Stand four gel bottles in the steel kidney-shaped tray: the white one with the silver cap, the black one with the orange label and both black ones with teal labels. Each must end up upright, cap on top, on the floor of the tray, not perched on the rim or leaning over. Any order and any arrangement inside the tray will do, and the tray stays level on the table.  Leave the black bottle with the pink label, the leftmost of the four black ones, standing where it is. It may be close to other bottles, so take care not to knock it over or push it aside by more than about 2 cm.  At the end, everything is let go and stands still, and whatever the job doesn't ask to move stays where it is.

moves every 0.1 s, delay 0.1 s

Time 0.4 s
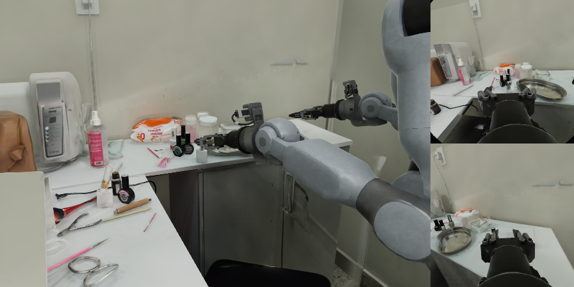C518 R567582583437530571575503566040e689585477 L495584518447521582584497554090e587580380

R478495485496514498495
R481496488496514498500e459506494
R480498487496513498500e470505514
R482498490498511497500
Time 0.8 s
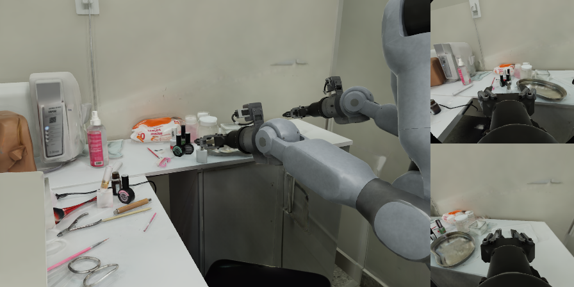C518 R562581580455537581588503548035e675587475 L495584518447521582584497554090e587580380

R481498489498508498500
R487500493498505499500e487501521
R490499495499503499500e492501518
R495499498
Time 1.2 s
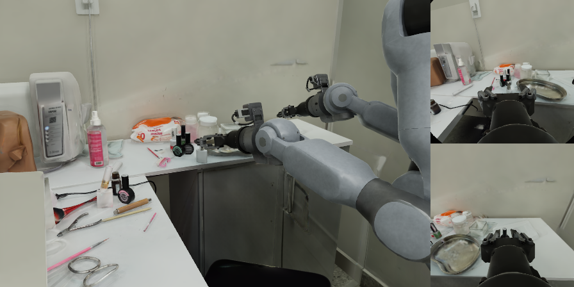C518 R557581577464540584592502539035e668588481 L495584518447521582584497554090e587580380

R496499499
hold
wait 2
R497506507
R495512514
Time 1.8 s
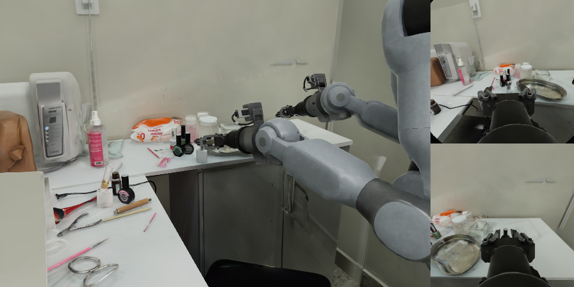C518 R555581577463540584592502539035e667588485 L495584518447521582584497554090e587580380

R495518520e505499529
R495520521e507498535
R495515519
R494512513
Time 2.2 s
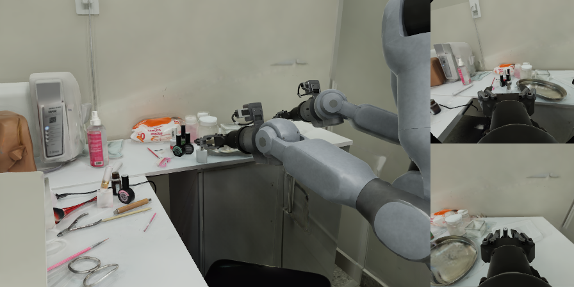C518 R553588585464540584592502539035e668587494 L495584518447521582584497554090e587580380

R496508508e505496523
R500504505e509495527
R500499503501500500470
R499499500500499500470
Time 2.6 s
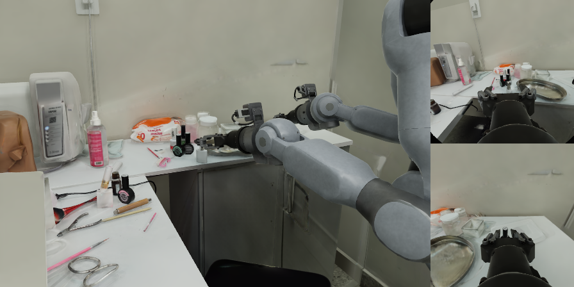C518 R552590587464540584592502539025e669586502 L495584518447521582584497554090e587580380

R500500500500500500480e507495519
R500500500500500500490e508494525
R499498500501499499489
R500496499500500500489
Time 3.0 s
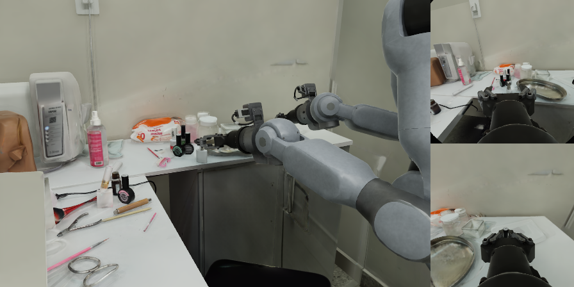C518 R552590587463540584592501539016e670585507 L495584518447521582584497554090e587580380

R498489498e501494521
R497482496e499492526
R493480495501499500490
R492486492500498500490
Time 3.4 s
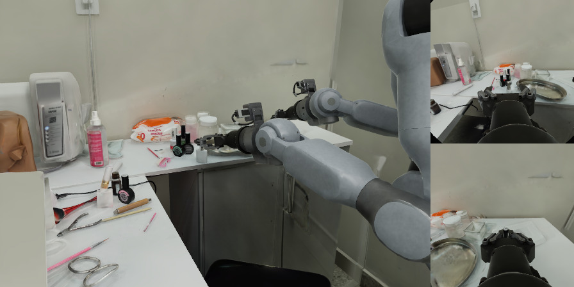C518 R550585586463540584592501539017e669584511 L495584518447521582584497554090e587580380

R495493495e501495515
R499497498e503495515
R502499501
hold
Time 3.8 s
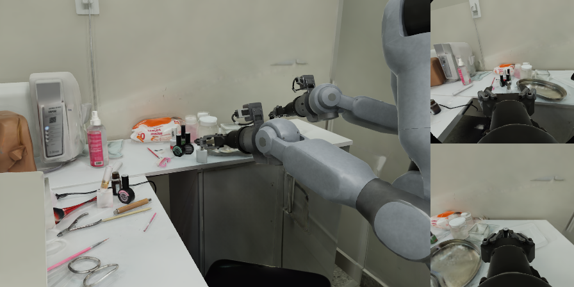C518 R549583584462540584591502541017e669583514 L495584518447521582584497554090e587580380

hold
hold
hold
hold
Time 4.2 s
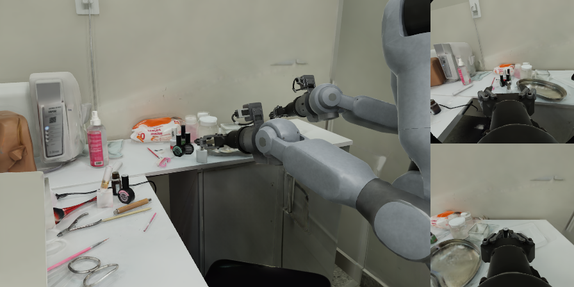C518 R549583584462540584591502540017e669582514 L495584518447521582584497554090e587580380

hold
hold
hold
R495496495500498500490
R490493491500497500490
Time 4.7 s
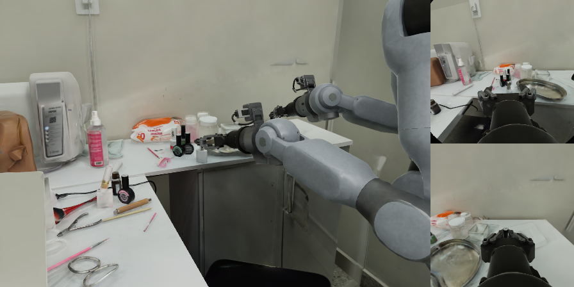C518 R549582584462540583591502541017e668582515 L495584518447521582584497554090e587580380

R478491481500493500490
R469491472500489500490e493493516
R462496464500486501490e494491521
R461499464501486500490
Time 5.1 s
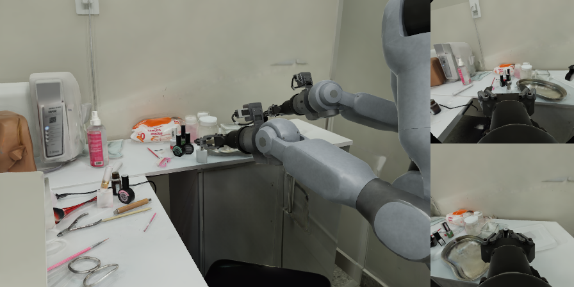C518 R538579573451540578585502553017e666581518 L495584518447521582584497554090e587580380

R463512465500487500490
R467520470500488500490
R480524482500493499490e496495510
R489521491e496495509
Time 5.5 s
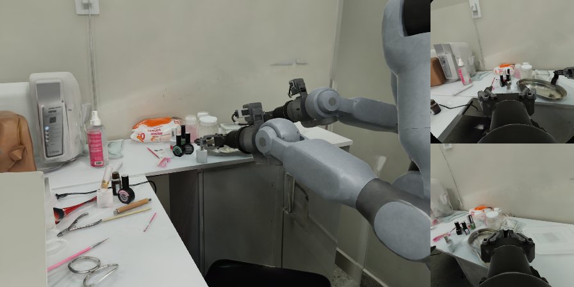C518 R525585560439540568575503566017e664579522 L495584518447521582584497554090e587580380

R496517498
R498515498
R498510498
R499507498
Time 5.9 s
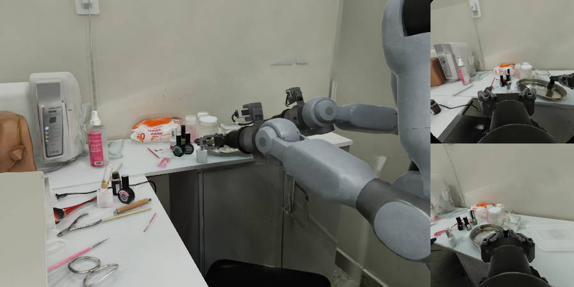C518 R524590560439539569576502565017e663578524 L495584518447521582584497554090e587580380

R500504498e500497505
R500503498e500497505
hold
hold
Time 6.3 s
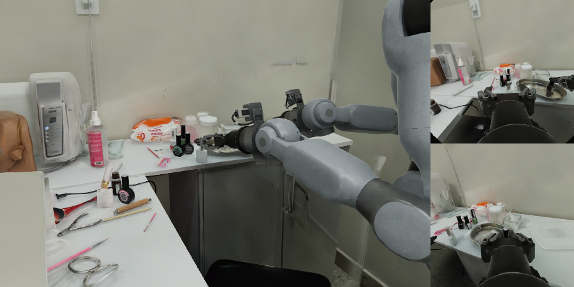C518 R524591559439540569575502566017e663578524 L495584518447521582584497554090e587580380

hold
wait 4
R500501500500500500518 L500499502499502499460
R500501500500500500518 L500498503498504498460
R500501500500500500515 L498495505497507497460
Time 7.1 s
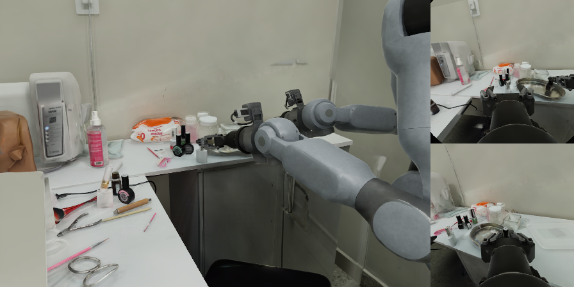C518 R524591559439540569576502566030e663578525 L495584519450523583585496552060e583580380

R500499499500500500505 L498494506496509496474e463492494
R503492496e501497506 L496493506496509497486e460490493
R506486493e503496507 L498495506496509497495
R512476493501501501500 L498497504497506498500
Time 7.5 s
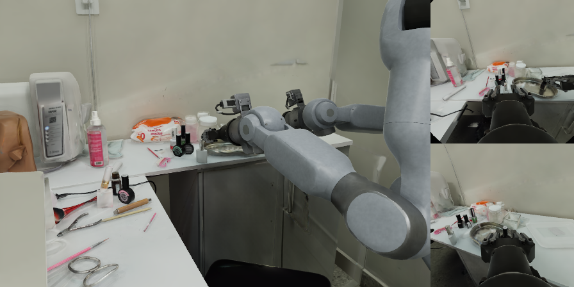C518 R526590558440540569576502565034e664577525 L496583522463531588591493540035e572577378

R518474494500503501500 L497496502498503499500
R528477500500506501500 L499499502e482492494
R536478508500509501500 L499499501e483490491
R543482515500512500500
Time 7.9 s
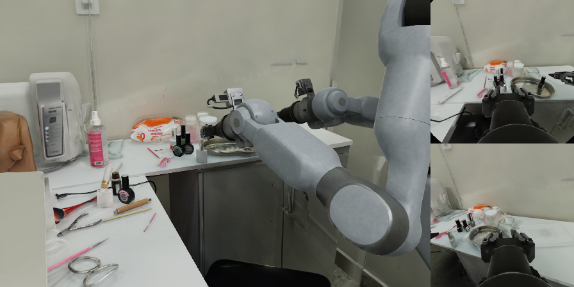C518 R537581559446540574581501559034e668578524 L495582522466532588592493538035e566575377

R546484518500513501500
R541489518500511501500e517508482
R535490516500509500500e515508480 Le487491493
R525494511499506500500 Le484489491
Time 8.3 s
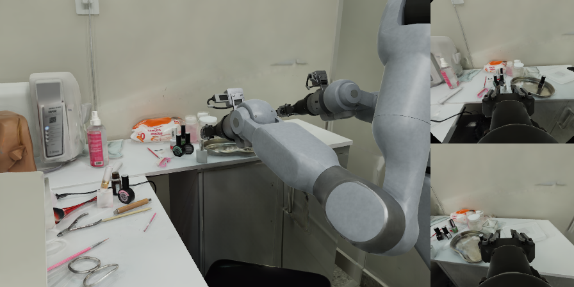C518 R553577567458540582589501545034e673579521 L495582522466532588592492538035e564574375

R517494508500504501500
R509497505
R504498502e502503493
R502498501e501503493
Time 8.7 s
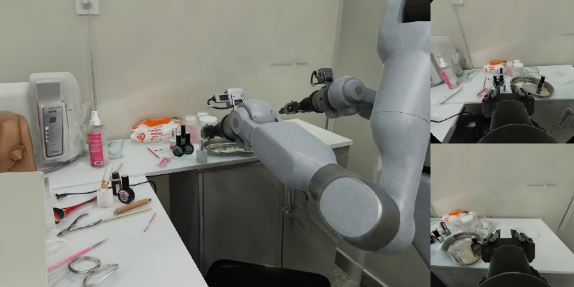C518 R557575569461539583591501542034e676580518 L495582522466532588592493538035e561572374

hold
hold
R500498500
hold
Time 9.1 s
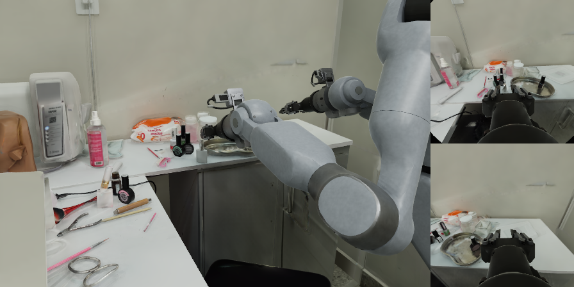C518 R557575569461540583591502542034e676581517 L495582522466533588592493538035e561572374

hold
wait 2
L497506507
L494513514
L492519518
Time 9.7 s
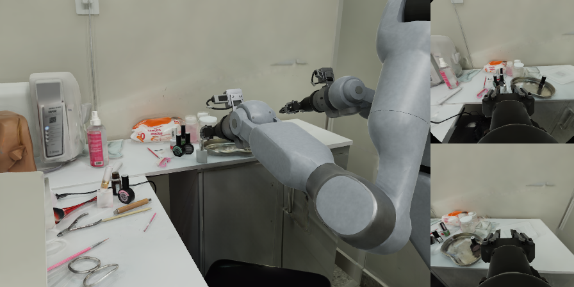C518 R557575569461540583591502542034e676581517 L494584525466532588592493538035e559572375

L492521520e485500514
L493518517e484498511
L495515513
L497509508
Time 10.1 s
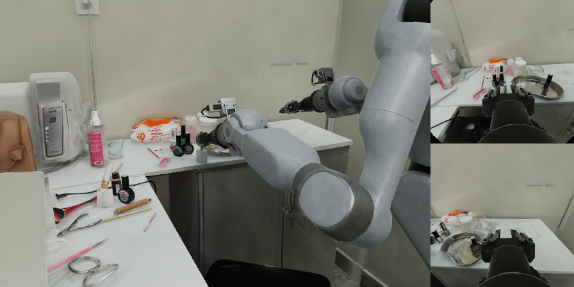C518 R557575569461540583591502542034e676581517 L491591531466532588592493538035e555572380

L499505504
L499501502500500500470e492495498
L501500501500500500470e491494497
L500500500500500500481
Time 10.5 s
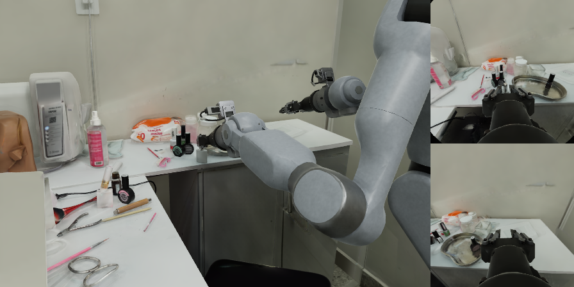C518 R557575569461540583591502542034e676581517 L490592532466532588592493538013e553572381

L502500500500500500493
L501498500500500500493
L500496500500500500493e491494497
L501489502e488492498
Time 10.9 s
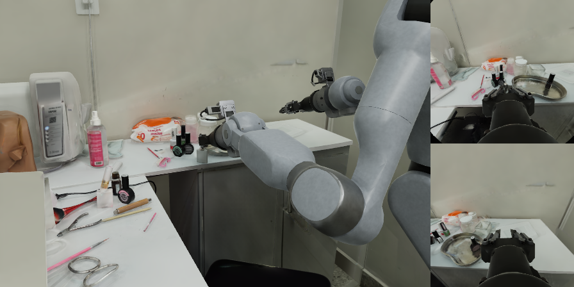C518 R557575569461540583591502542034e676581517 L491592532466533588592492539013e552571381

L503482505
L506482509
L506484510500502500490
L505491507e490495502
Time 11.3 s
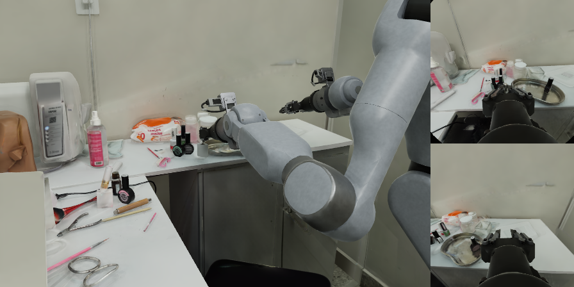C518 R557575569461540583591502542034e676581517 L492586535467533588592493538013e549570381

L502495503e492495499
hold
hold
L500498500
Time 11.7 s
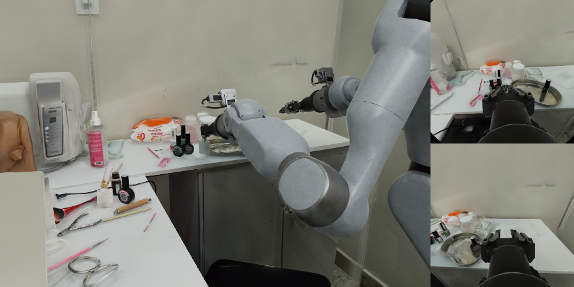C518 R557575569461540583591502542034e676581517 L492585536467533589593493537013e547569382

L500498500
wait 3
L504496506
L507492512500502500490
L517489526501505500490e485497517
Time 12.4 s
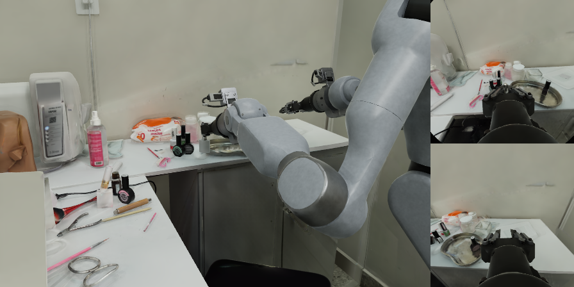C518 R557575569461540583591502542034e676581517 L494584538468533589593493536013e545569384

L521490535500507500490e481496524
L527497543500509501490
L529502548500510500490
L529513545499509499490
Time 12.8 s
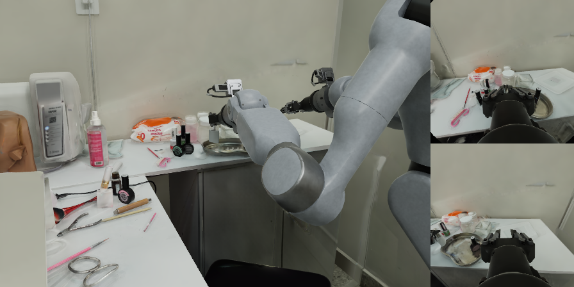C518 R557575569461540583591502542034e676581517 L504581554479532592597493525013e540568394

L523518540499508500490e490498531
L515522525500504500490e492497519
L507521514
L504519506
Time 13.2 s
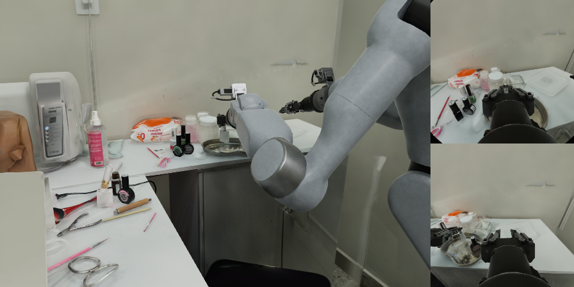C518 R557575569461540583591502542034e676581517 L511588566485532594598493518013e537569403

L502513503
L500508500
L501506500e495496499
L501504500e494496500
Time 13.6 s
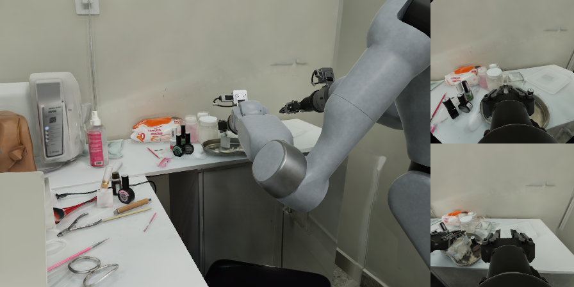C518 R557575569461540583591502542034e676581517 L511591566485532594598492518013e537569404

L500503500
hold
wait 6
L500501499499500500522
L500501499499500500522
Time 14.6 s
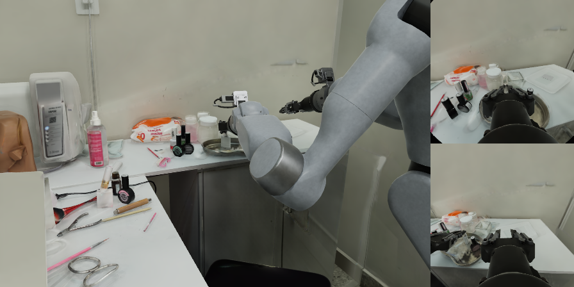C518 R557575569461540583591502542034e676581517 L511592566485532593598493518016e536568404

L500500500500500500518
L500498500500500500505
L500492495e492493494
L500485491e489490490
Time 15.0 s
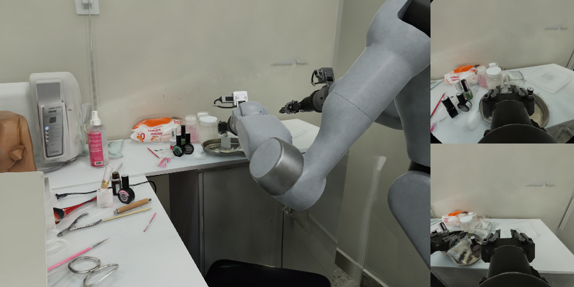C518 R557575569461540583591502542034e676581517 L511592566485533593598492519034e535567403

L495477485499503501500
L493474481497506501500
L478473478494508502500
L471476478492511502500
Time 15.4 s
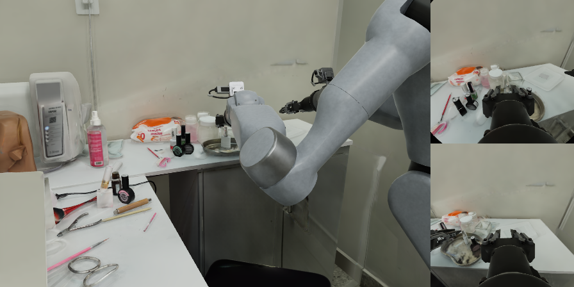C518 R557575569461540583591502542034e676581517 L510584558493538592599493511034e527558398

L460483479490512502500e462450493
L456490480489512502500e464449499
L454496481489512503500
L456500482489512502500
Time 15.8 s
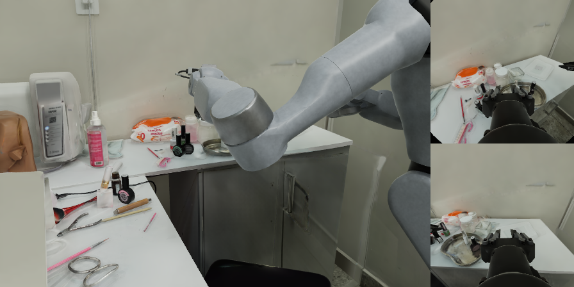C518 R557575569461540583591502542034e676581517 L497580549510551585600495492034e515542397

L454502483488512502500
L451501483489511502500
L454501485491509502500
L459503485492508502500e489475527
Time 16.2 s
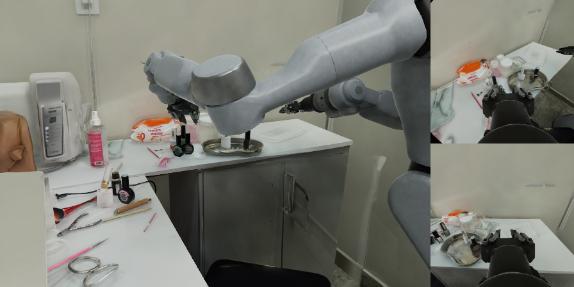C518 R557575569461540583591502542034e676581517 L482582541524564573597494475034e508531404

L470502490494505501500
L477502493496503501500
L490501497
L496500499
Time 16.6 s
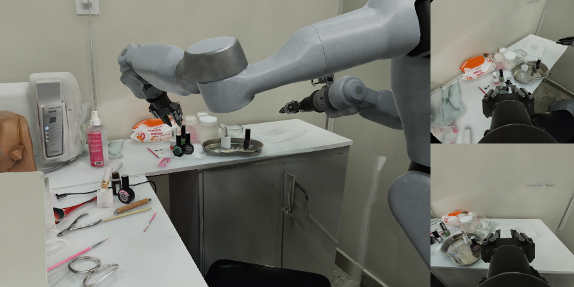C518 R557575569461540583591502542034e676581517 L473583537527568568595493469034e506525410

L500500500
hold
L502509505
L504517510
L507525513
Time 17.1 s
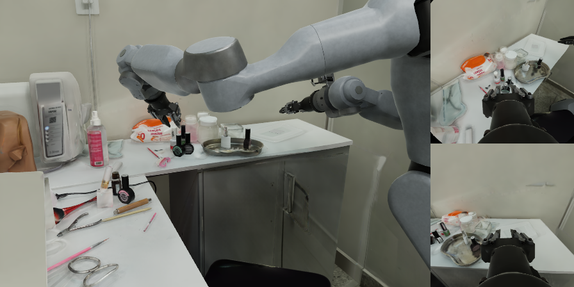C518 R557575569461540583591502542034e676581517 L474585539527568568595493469034e506526413

L506527513
L505523511
L503518509
L501510505
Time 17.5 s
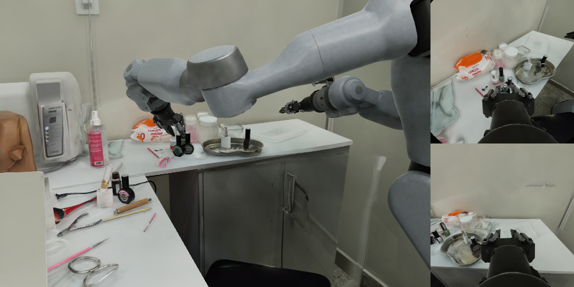C518 R557575569461540583591502542034e676581517 L476594544527568568595493469034e507529417

L501506502
L500503500500500500472
L500502500500500500472
L500501500500500500481
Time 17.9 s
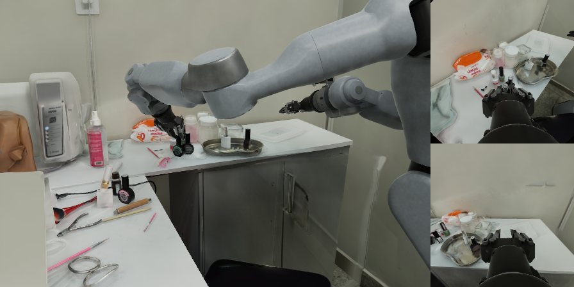C518 R557575569461540583591502542034e676581517 L476595545527568568595493469017e508530418

L500501500500500500490
L500498500500500500490
L500495500500500500490
L500483500
L499471500
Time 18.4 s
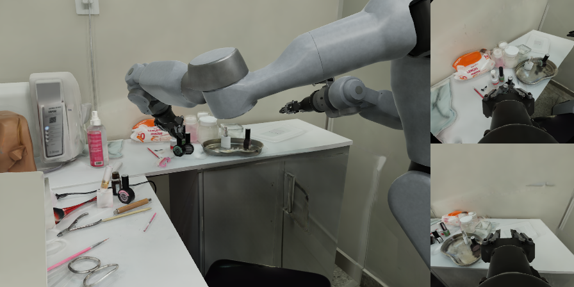C518 R557575569461540583591502542034e676581517 L476594545528568568595492469017e507529418

L500467500
L502471500
L502483500
L501491501
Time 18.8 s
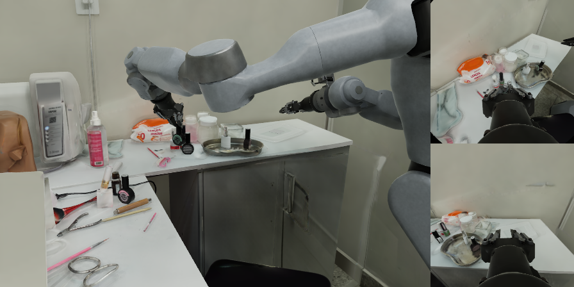C518 R557575569461540583591502542034e676581517 L476584544527568568595493469017e506526416

L500497500
L500498500
hold
hold
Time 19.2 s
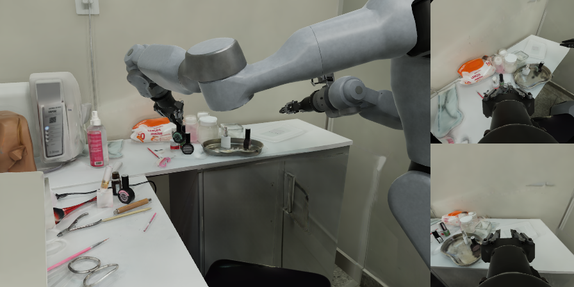C518 R557575569461540583591502542034e676581517 L476583544527568568595493469017e506525415

hold
L501492499
L503485498
L509480495
L514480493
L523487491
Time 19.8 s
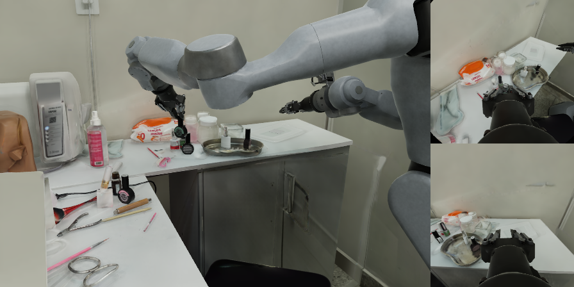C518 R557575569461540583591502542034e676581517 L479576542527568568595492470017e506525411

L531495491
L539507497
L542513504
L541520516e502507504
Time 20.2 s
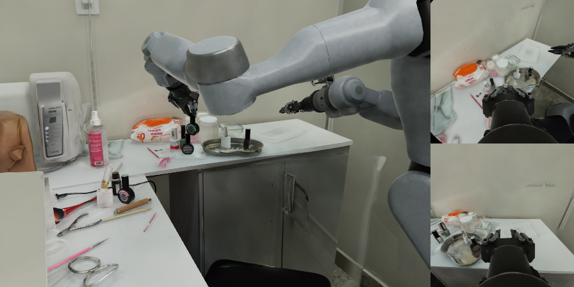C518 R557575569461540583591502542034e676581517 L492577542527568568595493470017e506526407

L536522525e501507516
L527526531
L519528532
L508527521
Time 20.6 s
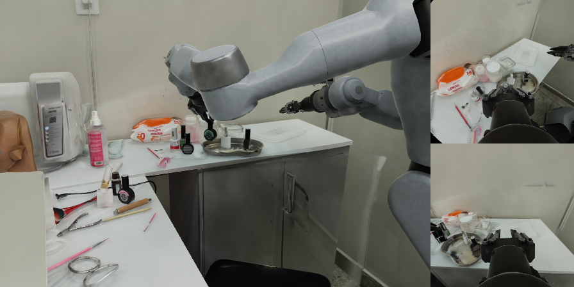C518 R557575569461540583591502542034e676581517 L503586554527568568595493469017e507529412

L503524510
L498519504e500499506
L500517502e499497504
L499511500
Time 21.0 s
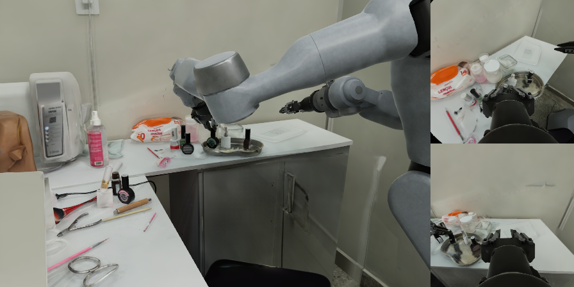C518 R557575569461540583591502542034e676581517 L504593557527568568595493469017e508532417

L499508500
L500504501
L501503500
L501502500
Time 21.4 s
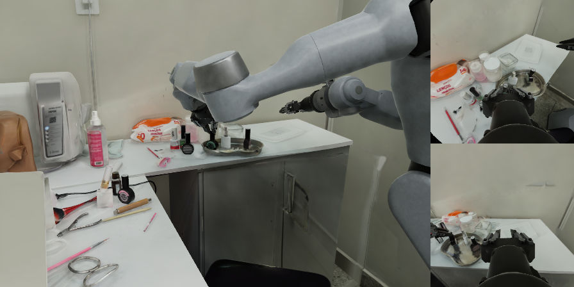C518 R557575569461540583591502542034e676581517 L503595557527568568595493469017e508531417

L501502500
L501502500
L501502500
L501502500
L501502500
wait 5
L500501499499500500519
L500501499499500500519
L500500500500500500515
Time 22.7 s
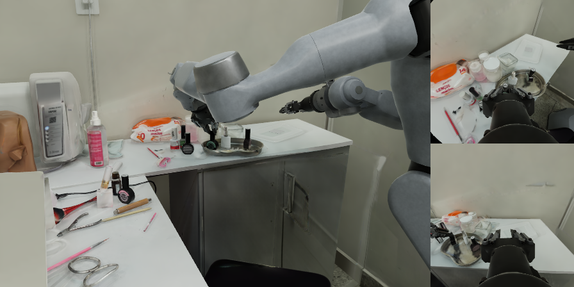C518 R557575569461540583591502542034e676581517 L504596556528568568595492469031e508531417

L498498501
L497491498e496489497
L495485495e494485494
L487478489501498501500
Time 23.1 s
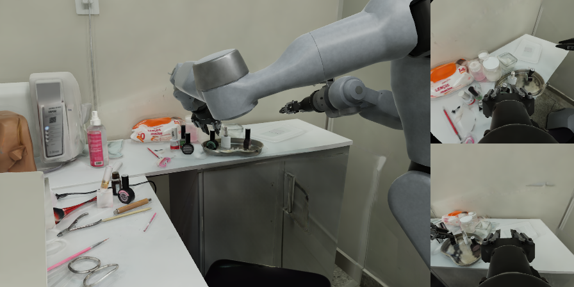C518 R557575569461540583591502542034e676581517 L503593555527568568595492470034e507529415

L484475485502496500500
L472477481504492499500
L464480479506489498500
L463490479505489498500
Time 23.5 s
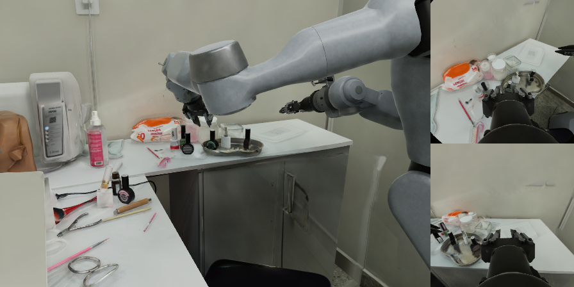C518 R557575569461540583591502542034e676581517 L492585548520564574598493479034e506526407

L467494482505490499500e500493476
L477497488504494499500e500492485
L484500490501497500500
L493498497
